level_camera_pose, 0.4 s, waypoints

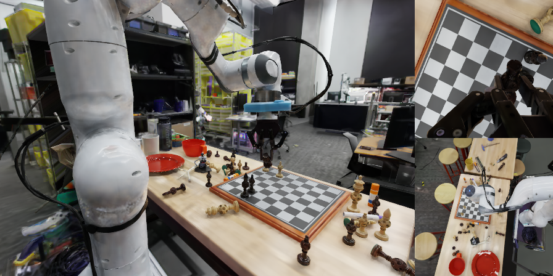R 199 226 641, -2 97 -26, -91 9 41, 25. Camera 391, 0 24 97, 100 0 0
R550556410498597474409509541025

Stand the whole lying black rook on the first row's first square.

R524561426481575436406506534000
